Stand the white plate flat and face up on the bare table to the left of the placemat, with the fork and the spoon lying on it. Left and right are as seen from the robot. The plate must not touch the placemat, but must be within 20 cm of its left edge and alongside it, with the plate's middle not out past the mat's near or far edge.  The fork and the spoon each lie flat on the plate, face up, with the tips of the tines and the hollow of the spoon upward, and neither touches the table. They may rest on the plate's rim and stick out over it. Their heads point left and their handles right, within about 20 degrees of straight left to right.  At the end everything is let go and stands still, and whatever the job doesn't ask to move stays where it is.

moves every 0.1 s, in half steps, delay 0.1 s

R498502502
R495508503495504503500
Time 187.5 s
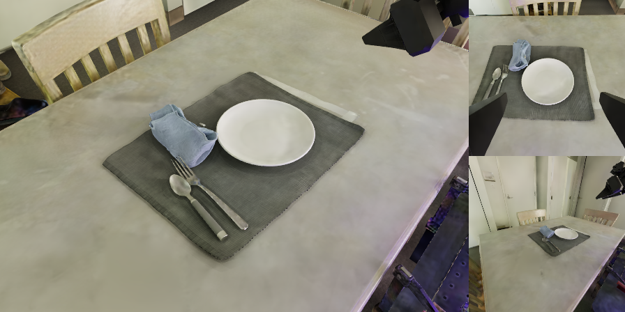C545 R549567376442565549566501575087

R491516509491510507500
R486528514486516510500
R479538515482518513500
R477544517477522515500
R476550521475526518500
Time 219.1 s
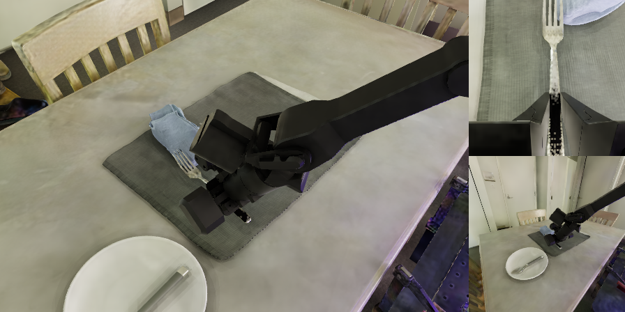C545 R495633359463582543574498567008

R505478497
hold
hold
hold
hold
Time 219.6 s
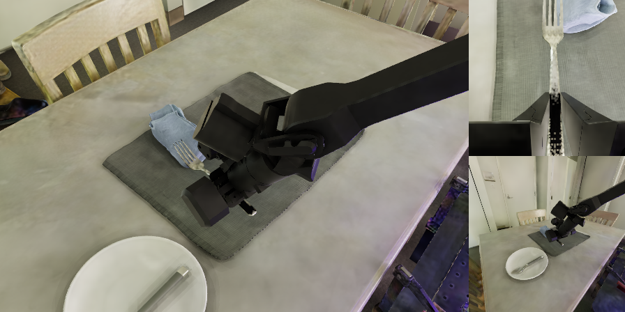C545 R496627358462582543574499567008

R498500498498496498493
R495500495499490496493
R485502490499482494493
R475504480499472492493
R470504473500464490493
R465504466500456488493
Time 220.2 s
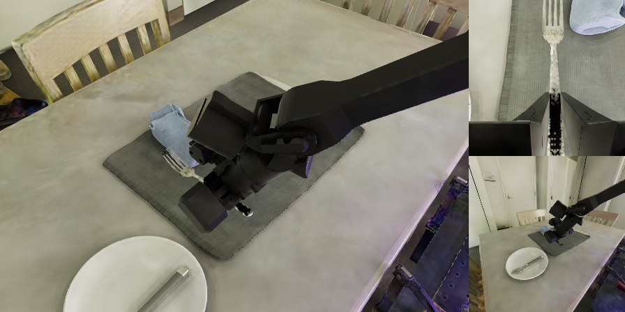C545 R492628355460584537564496577008

R461506463500450488493
R458504457500444488493
R459504453502438490493
R459502449501434492493
R459502449503434494493
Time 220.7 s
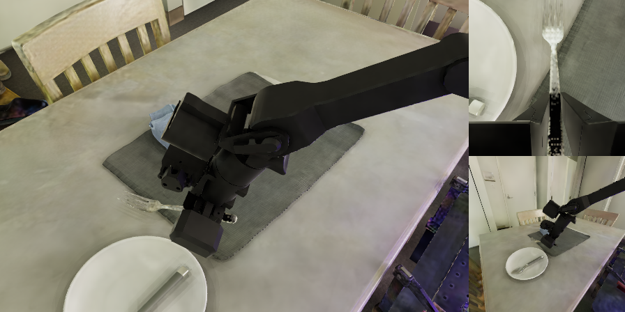C545 R483629345456588517522492597008

R461500449503434496493
R464500446502432500493
R466496446501434504493
R472496449503438507493
R475494452503442507493
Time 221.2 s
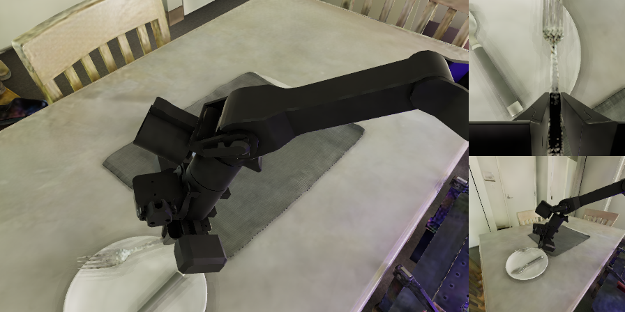C545 R474630333453588492466491594008

R479494454503444509493
R482494459502452511493
R485492465500460510493
R490494472501466508493
R493494479501474506493
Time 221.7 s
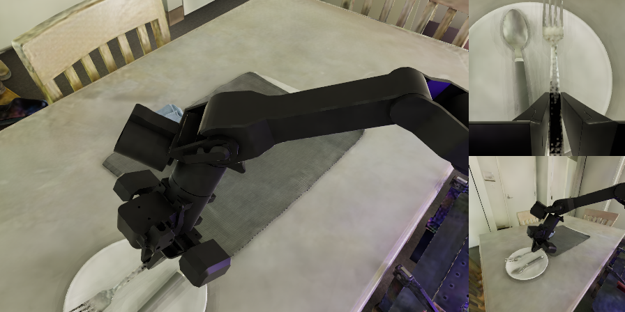C545 R469629323454585473432486572008

R496498487501486504493
R499500496
hold
hold
hold
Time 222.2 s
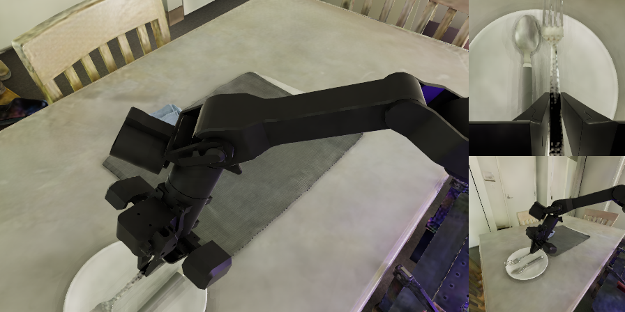C545 R469629321455584470426484565008

R500496498
hold
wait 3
R496506501
R494510499
R494512501
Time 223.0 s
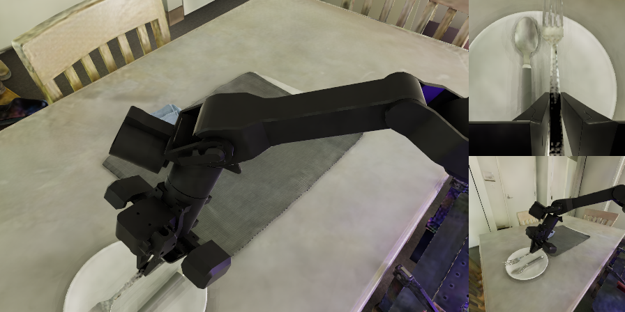C545 R468629321455584469426484565008

R496512501
R494510501
R494510501
R494508501
R496510499
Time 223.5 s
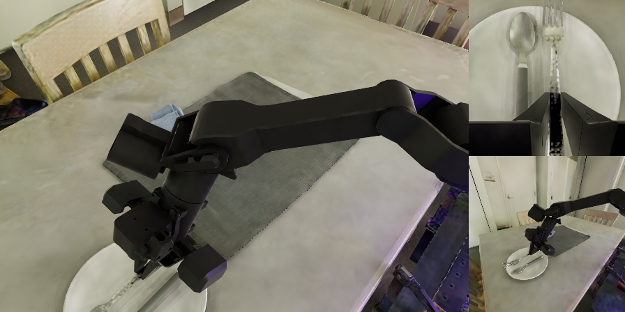C545 R467632321455584469426484565008

R496508499
R496506499
R498508502
R500508500
R500508500
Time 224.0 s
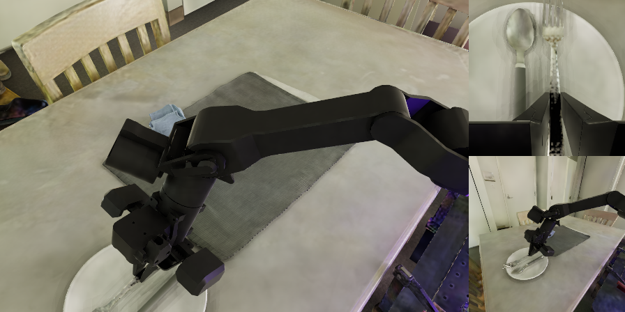C545 R466634321455584469426484565008

R500510500
R500508502
R500508500
R500506500
hold
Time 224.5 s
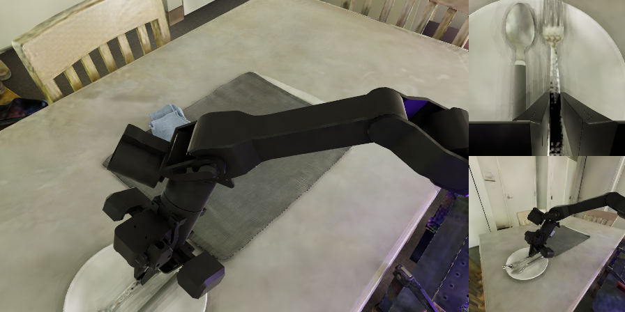C545 R466635321455584469426484565008

hold
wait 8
R500500498500500500515
R500502498500500500515
R500498500500500500514
R500494500
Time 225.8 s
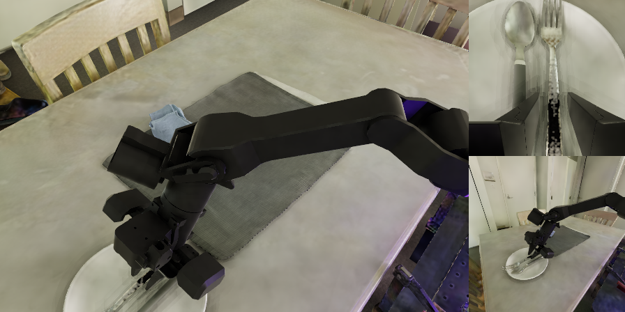C545 R466636321455584469426484565024

R509484506
R516474513
R525458518
R531450521
R545442509500500500533
